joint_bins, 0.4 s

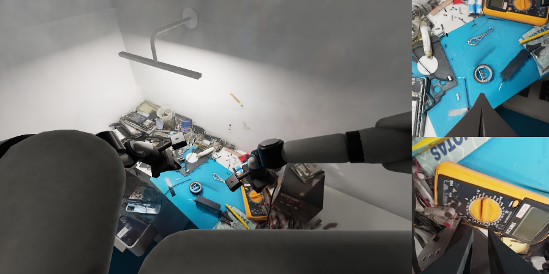R joints -55 34 -90 -98 -16 43 -63, 393 -122 84, -11 -17 -98, 92 34 -17, 16. L joints -13 78 -34 -130 26 25 -36, 422 156 174, 19 -58 -79, -95 -31 0, 0. Torso joints 720. Base. Camera 65 61 680, 70 0 -71, 1 -100 0

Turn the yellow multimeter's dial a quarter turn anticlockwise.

129 124 127 136 124 123 128 45 128 128 128 128 128 128 128 0 128 128 128 128
